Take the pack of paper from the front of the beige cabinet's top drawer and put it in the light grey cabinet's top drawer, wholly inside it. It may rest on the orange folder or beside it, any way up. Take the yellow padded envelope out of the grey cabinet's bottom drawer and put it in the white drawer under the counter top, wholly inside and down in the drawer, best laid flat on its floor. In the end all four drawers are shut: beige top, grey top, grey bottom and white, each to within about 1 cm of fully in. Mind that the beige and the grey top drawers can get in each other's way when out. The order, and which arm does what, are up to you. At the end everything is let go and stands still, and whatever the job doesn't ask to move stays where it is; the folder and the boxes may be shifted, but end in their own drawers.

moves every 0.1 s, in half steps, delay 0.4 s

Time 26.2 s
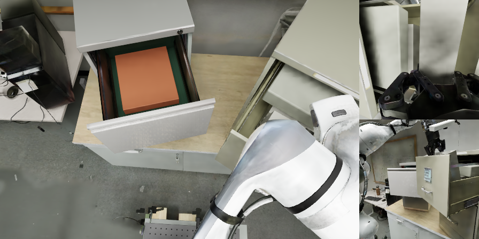C568 R580644288520594527447533422056e500654205

R487348496551498470490
R492376500543498475490
R493400504534498481490
R496420507529500483490
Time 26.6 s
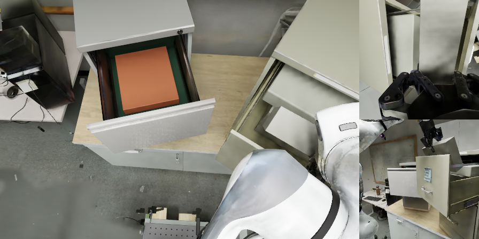C568 R579630286530586541452551428056e499654197

R498428510526500486490
R500428511526500486490
R498424510526500486490
R498428507523500486490
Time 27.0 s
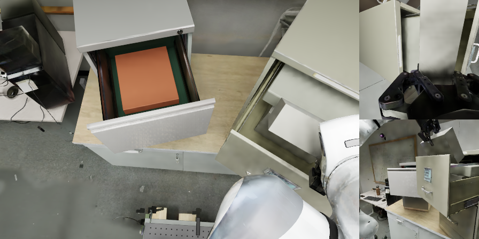C568 R578621284534580549456560433056e498654192

R499444504517500489490
R501462504513500493490
R504480507507500496490
R506494509
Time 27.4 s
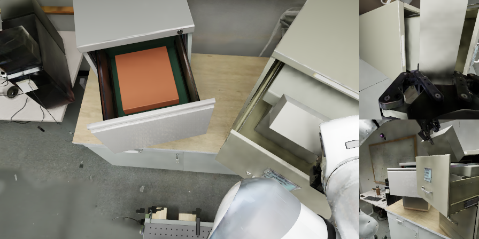C568 R578618285536577553457564436056e498654191

R507502510
R506504509
R506504506
R506502503
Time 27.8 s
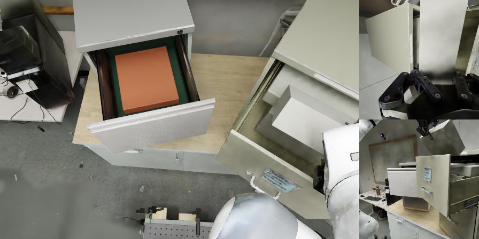C568 R577612284538572558459570441056e497655189

R506500500
R504500499
R503500497
hold
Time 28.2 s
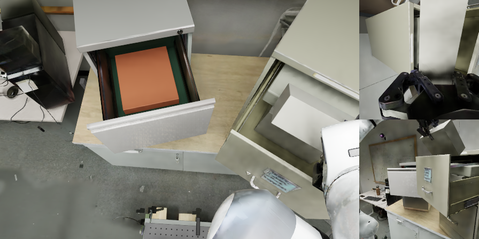C568 R577612285539572558460570441056e497654189

hold
hold
hold
R477496514
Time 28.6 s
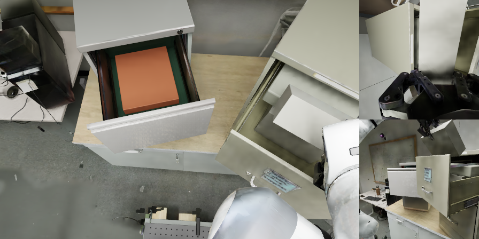C568 R578612286539572558459570441056e497654189

R454496530
R431496544
R417498555
R433504543
R437506541
R440508539
R453508529
R446506533
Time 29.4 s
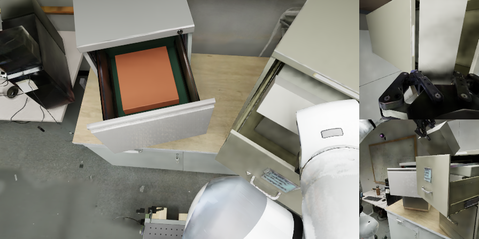C568 R568611292538571559460570441056e496654190

R440506536499500499490
R451506528
R444508532
R440508536497500500490
